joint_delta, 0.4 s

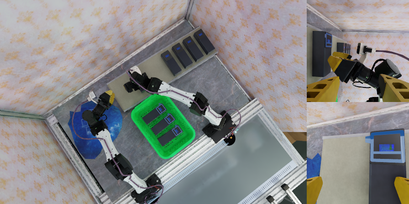R joints 25 131 120 -43 3 33, 540 -70 130, 56 19 -81, -10 -95 -30, 93. L joints -4 132 100 26 67 -86, 550 76 219, 26 -96 -5, 3 -4 100, 51. Camera 241 35 1424, 10 -9 -99, -66 -75 0

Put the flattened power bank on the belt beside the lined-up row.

R497490486487521498500 L500500500500500500501
